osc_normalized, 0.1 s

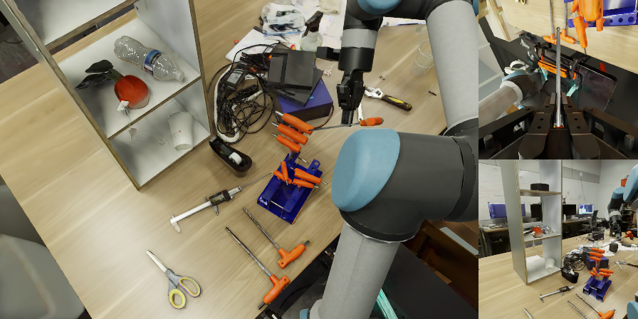R 419 -262 341, -53 57 -63, -2 -75 -66, 5. Camera 214 228 1048, 36 -28 -89, -64 -76 -2

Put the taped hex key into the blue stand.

[-0.040, -0.055, -0.031, -0.005, 0.033, -0.037, 1.00]
